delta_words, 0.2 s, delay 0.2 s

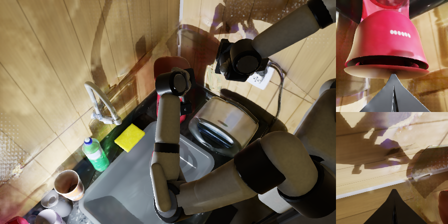R 184 545 615, 7 25 97, -10 96 -24, 0. L 22 682 584, -18 76 63, -97 -1 -26, 0. Camera 1064, 0 83 55, 100 0 0

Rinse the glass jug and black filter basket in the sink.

R right 0 tipaway 0 L right 1 down 12 tipaway 0
